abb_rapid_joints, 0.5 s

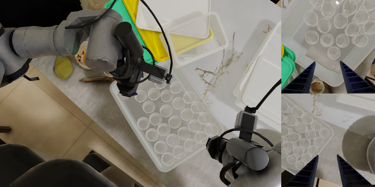R joints -78 -81 73 -134 -75 71 -29, 317 -204 150, 25 7 -97, 26 -96 0, 46. L joints -45 48 -36 -114 66 89 103, 345 100 103, 7 -31 -95, -96 -28 2, 60. Camera 186 -15 821, 19 13 -97, 57 -82 0
T_ROB_R: MoveAbsJ [-77.8,-80.8,72.8,-133.8,-75.3,70.6,-28.8], vmax, fine, tool0;
T_ROB_R: g_MoveTo 46.3;
T_ROB_L: MoveAbsJ [-45.5,47.7,-36.1,-113.9,65.6,89.2,102.7], vmax, fine, tool0;
T_ROB_L: g_MoveTo 59.5;

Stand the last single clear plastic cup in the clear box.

T_ROB_R: g_MoveTo 46.7;
T_ROB_L: MoveAbsJ [-21.6,48.6,-8.5,-114.7,59.1,90.4,91.2], vmax, fine, tool0;
T_ROB_L: g_MoveTo 60.3;
